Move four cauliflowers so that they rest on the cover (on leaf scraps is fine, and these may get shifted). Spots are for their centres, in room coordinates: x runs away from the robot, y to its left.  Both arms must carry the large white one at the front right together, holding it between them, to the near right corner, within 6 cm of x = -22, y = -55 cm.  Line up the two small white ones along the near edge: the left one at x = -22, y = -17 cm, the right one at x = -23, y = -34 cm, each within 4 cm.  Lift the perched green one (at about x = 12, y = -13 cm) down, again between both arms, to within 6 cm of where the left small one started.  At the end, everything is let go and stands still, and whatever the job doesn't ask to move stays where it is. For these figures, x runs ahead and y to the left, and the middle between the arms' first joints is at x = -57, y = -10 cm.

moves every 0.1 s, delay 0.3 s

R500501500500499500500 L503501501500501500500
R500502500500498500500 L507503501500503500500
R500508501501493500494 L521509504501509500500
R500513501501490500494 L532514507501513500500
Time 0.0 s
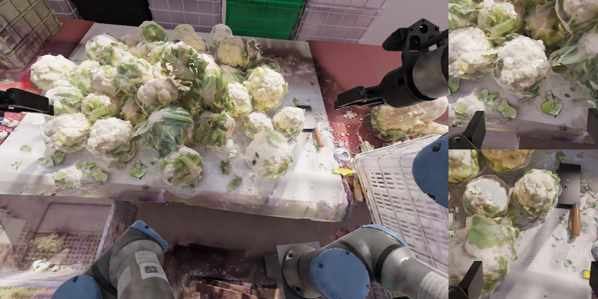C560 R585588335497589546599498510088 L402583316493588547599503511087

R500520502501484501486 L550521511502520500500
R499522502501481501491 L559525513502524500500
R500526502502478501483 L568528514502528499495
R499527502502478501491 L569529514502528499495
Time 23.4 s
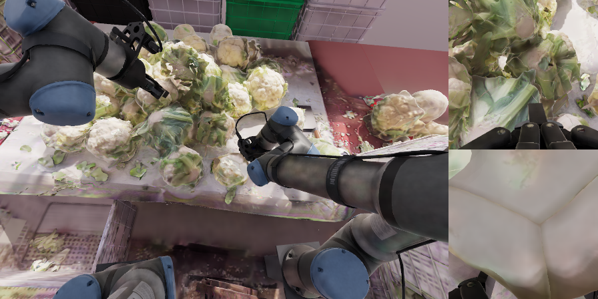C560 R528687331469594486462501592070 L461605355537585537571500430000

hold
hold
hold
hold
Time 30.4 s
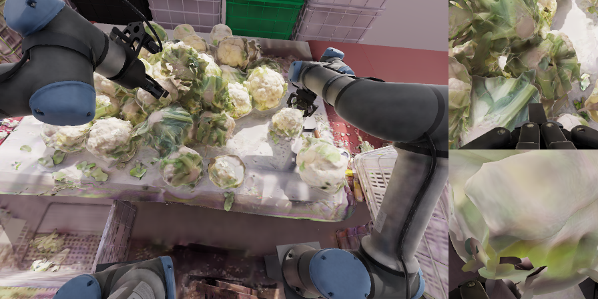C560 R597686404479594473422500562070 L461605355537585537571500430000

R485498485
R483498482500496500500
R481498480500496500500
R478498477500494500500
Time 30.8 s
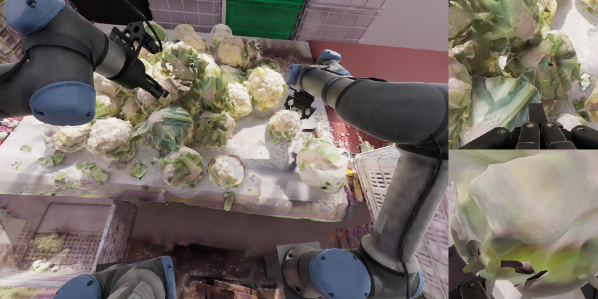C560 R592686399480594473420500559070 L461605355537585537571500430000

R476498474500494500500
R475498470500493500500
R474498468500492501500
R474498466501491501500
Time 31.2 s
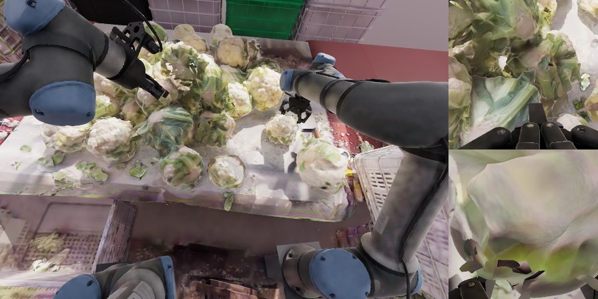C560 R586686392481594471417501555070 L461605355537585537571500430000

R474499466501491500500
R474500464501491500500
R476502464500491500500
R477502463500491500500
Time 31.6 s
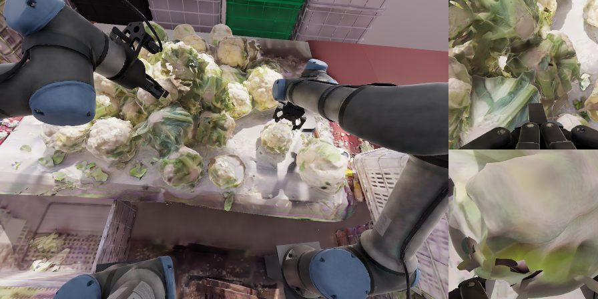C560 R576686379484594470411500546070 L461605355537585537571500430000

R478502463500491500500
R479501462500490500500
R481500461500490500500
R482499460500492500500
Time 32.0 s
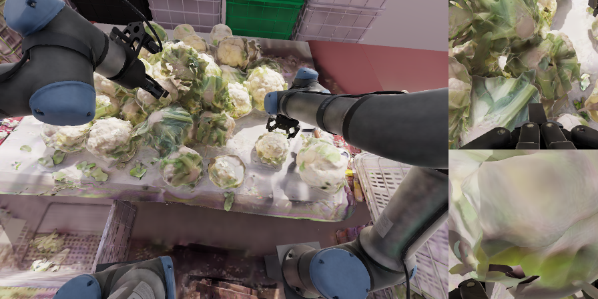C560 R568687366488594468407500536070 L461605355537585537571500430000

R484499460501493500500
R486499462500495501500
R488499464500496501500
R491499472
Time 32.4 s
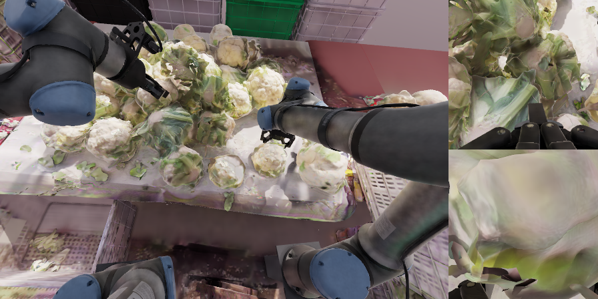C560 R562687352492594467403500525070 L461605355537585537571500430000

R493499478
R496499488
R497499492
R498499497
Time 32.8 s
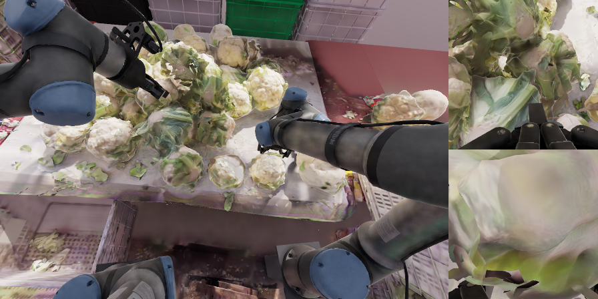C560 R559687341492594466402500522070 L461605355537585537571500430000

R499499498
hold
hold
hold
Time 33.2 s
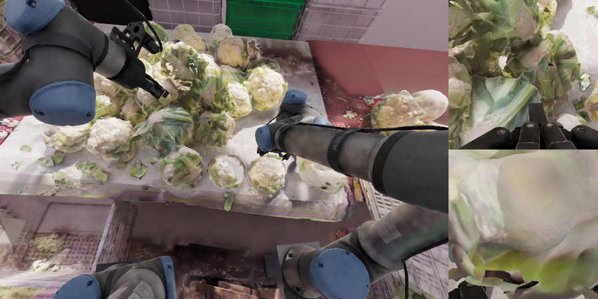C560 R558687339492594466402500522070 L461605355537585537571500430000

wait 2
R500498501
R500497503
R501490508
R503484513
R504470516
R504461517
R503447515
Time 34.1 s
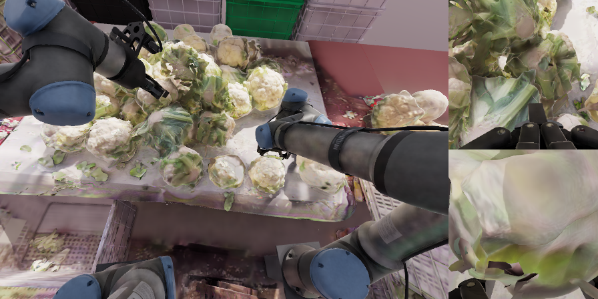C560 R558684341492594466402500522070 L461605355537585537571500430000

R503441513 L500500501
R498438517501503499500 L501501502
R493440522502506499500 L501501504500499500499
R483447536503514499500 L503502508500497500499
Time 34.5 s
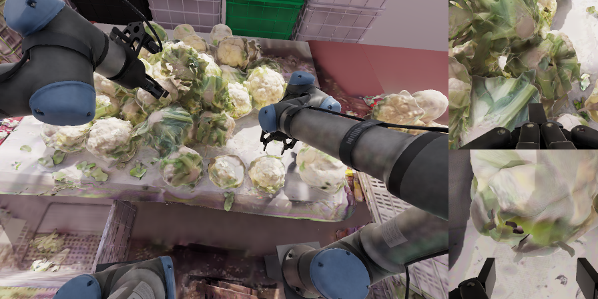C560 R559667346492594466402500522070 L461605355537585537571500430000

R475452545504519499500 L503504512499495501499
R467458557504525498500 L505506515499494501499
R465460559504527498500 L505506516499494501499
R463462562504528497505 L505506516500494501499
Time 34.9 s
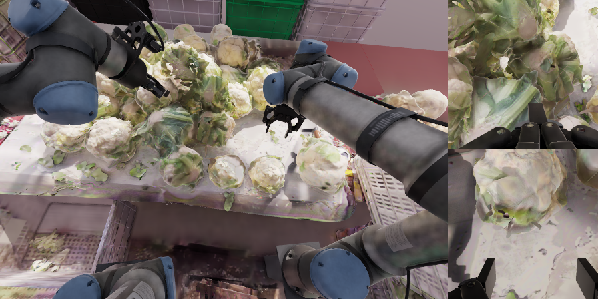C560 R554647357488595470407500536070 L462606358535585538574500432000

R464462561504528497505 L504505517499494501499
R463464561503527497505 L505507517499495501499
R464464561503526497500 L505508518499495500499
R462472557502521497500 L507515520500496500499
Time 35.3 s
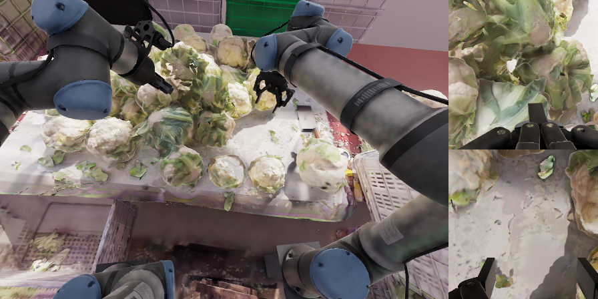C560 R541633379483597480424500565074 L463609363531586540579500438000

R462478553501517497500 L507520523500496500499
R462489546500510498500 L508530527
R462495543500505499500 L509535529
R467501535 L508535527
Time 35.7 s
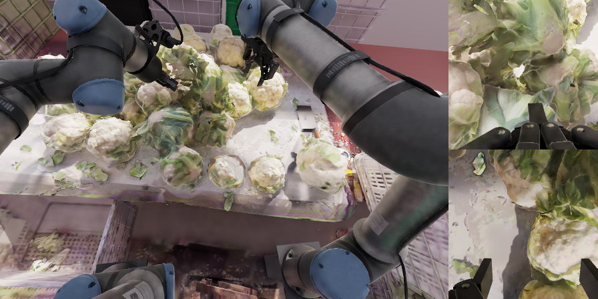C560 R527621399482598488445500583075 L465614371529587541582500443000

R471502530 L508531523
R482502519 L504520515
R488502512 L503512510
R496502504 L501503504
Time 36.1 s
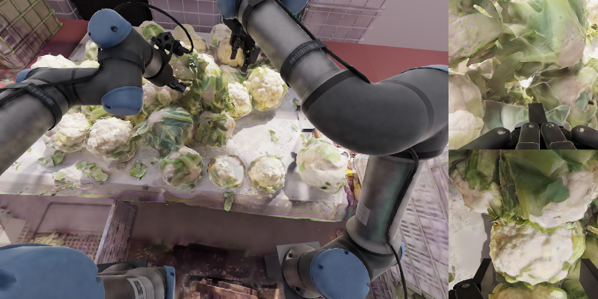C560 R515620412482598489449500586075 L468625380528587541582500443000

R498501502 L501501502
hold
hold
hold
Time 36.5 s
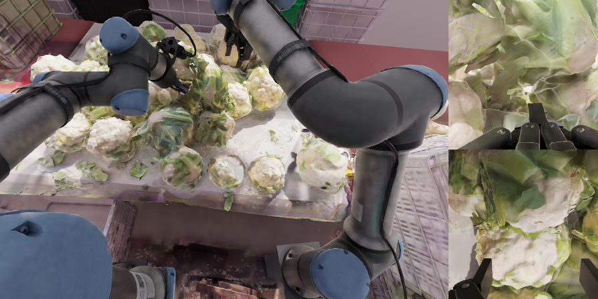C560 R512620415482598489449500586075 L469629382528587541582500443000

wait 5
R500503500 L500502500
R500505500 L501504501
R499513500 L502513502
R499518500 L503522502
R499525499 L503530503
R498526498 L503532503
R498527498 L503533504
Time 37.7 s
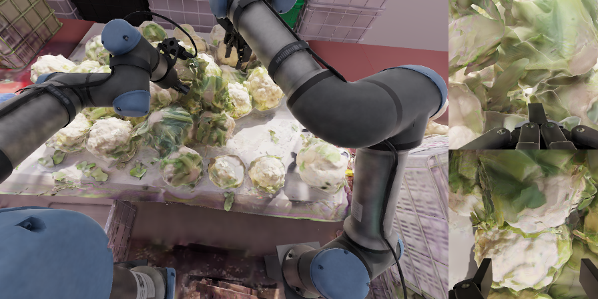C560 R512624415482598489449501586075 L469632383528587541582500443000

R498527498 L503533504
R498525499 L504531505
R497523498 L505530505
R496520498 L506527506
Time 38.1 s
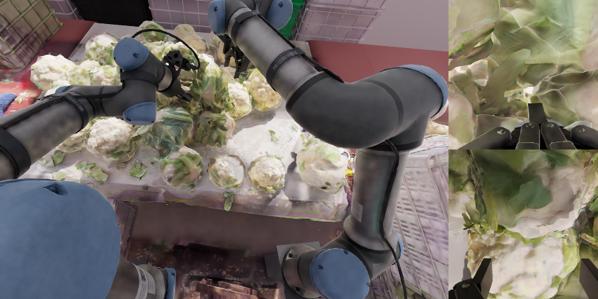C560 R511634415482598489449501586075 L470642385528587541582500443000

R496520497 L506525507
R496518497 L506523508
R496517497 L506521508
R496514497 L506518508
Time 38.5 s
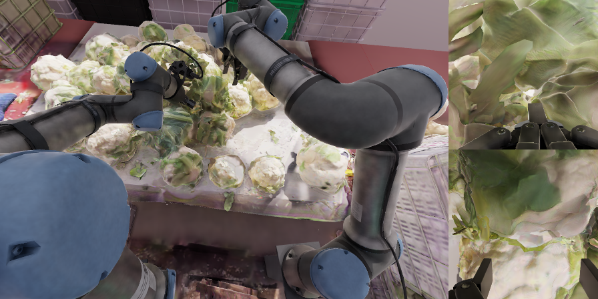C560 R510642414482598489449500586075 L472652387528587541582500443000

R496511498 L505515506
R496507498 L504511505
R496505498 L503509504
R496503498 L502505503
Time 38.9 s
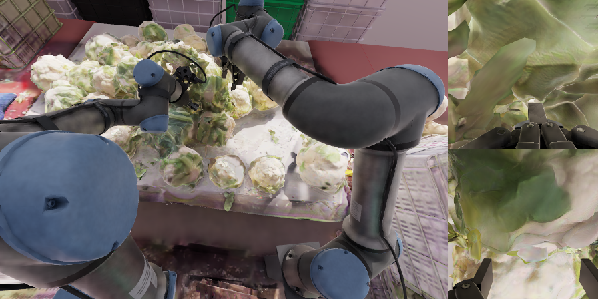C560 R509647413482598489449500586075 L474658390528587541582500443000

R497502498 L502504502
R497501498 L502501501
R498500498 L502501501
R498498498 L502499501
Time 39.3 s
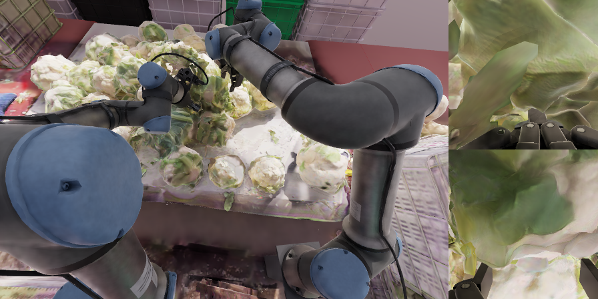C560 R508648413482598489449500586075 L475660391528587541582500443000

R498497498 L502499501
R498495498 L502496501
R497493498 L502494501
R497489498 L502490501
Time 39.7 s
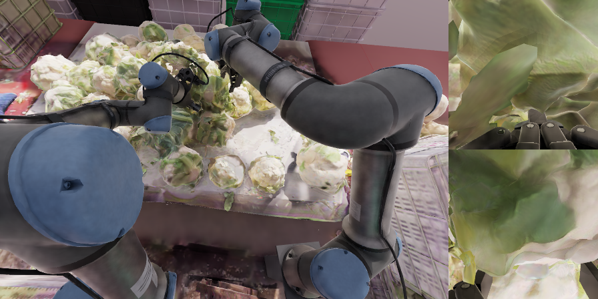C560 R508649412483598489449501586075 L475660392528587541583500444000

R497487499 L502487502
R497482499 L502481502
R497478499 L502478501
R498474498 L502473501
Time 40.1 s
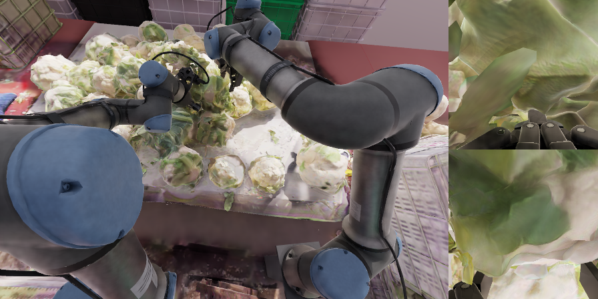C560 R507647412483598489449501586075 L476659391528587540583499444000

R498473498 L502472501
R497475498 L502474501
R497477499 L502476501
R497484499 L502483501
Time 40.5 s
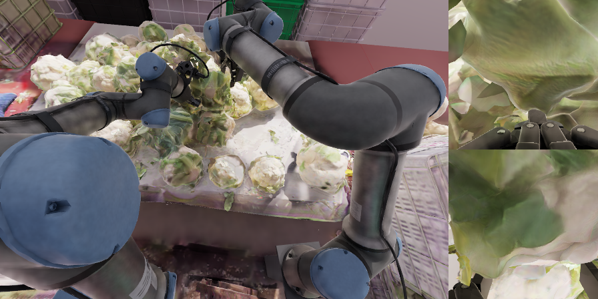C560 R508639412483598489449501586075 L476652392528587540583499444000

R497488499 L501487501
R498495498 L502493501
R498496498 L502495501
R497497498 L502496501
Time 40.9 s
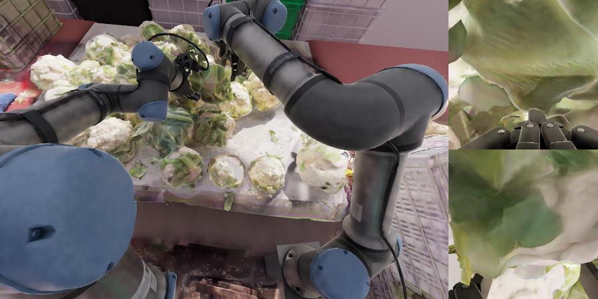C560 R507634412483598489449501586075 L476646392528587540583500444000

R497497498 L502496501
R497497498 L502496501
R497497498 L502496501
R497497498 L502496501
R497497498 L502496501
R497497498 L502496501
R497497498 L502496501
R497497498 L502496501
R497497498 L502496501
R497497498 L501496501
R499497498 L503496500
R500497497 L504496500
R506495495 L510494497
R511494492 L515493495
R519493489 L524492491
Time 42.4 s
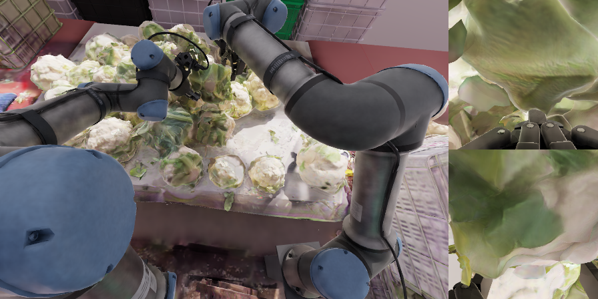C560 R508633412483598489449501586075 L476646392528587540583500444000

R523493487 L528492488501499500499
R529494484500499501500 L534493484
R530495483500498501500 L537494482501498500499
R533497482500497501500 L540496480501497499499
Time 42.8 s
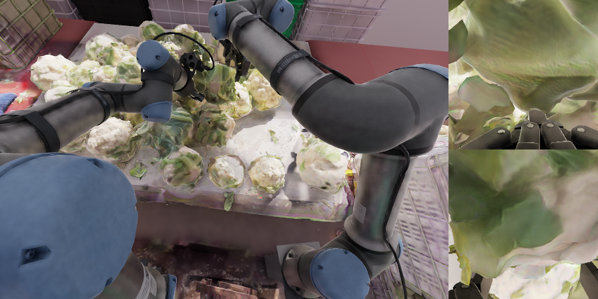C560 R514632409483598489449501586075 L482645389528587540583500444000

R532497482501496501500 L540496480501497499499
R533498481501496501500 L541497480501497499499
R533499482501496500500 L540498481501497500499
R533504483500496500500 L540502482501497500499
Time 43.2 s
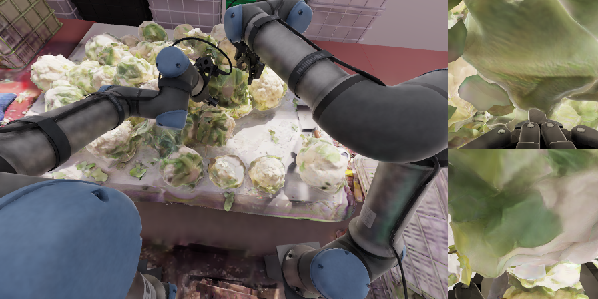C560 R526632403483598488446501584075 L495644382526587541585500447000

R533507485500496500500 L540505483501497500499
R533512486499496501500 L541510485501497499499
R533513486499496501500 L540512486501497499499
R532515487500496501500 L540514486501497499499
